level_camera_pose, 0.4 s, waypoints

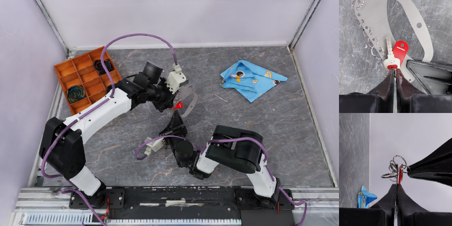R -9 828 454, -35 -1 94, -10 -99 -5, 2. L -24 795 481, 61 72 32, 49 -2 -87, 2. Camera 955, -3 87 49, 100 4 0
R498707364465499594490401495002 L494699370561572532549498413002

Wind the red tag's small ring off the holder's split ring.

R498708364465500594491401496000 L491701369534592519550499414000
